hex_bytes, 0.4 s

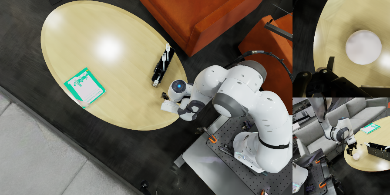R 158 1431 305, 1 100 -1, -96 1 27, 88. Camera 1536, 0 97 22, 100 0 0

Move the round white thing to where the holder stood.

7FC804804800800800003
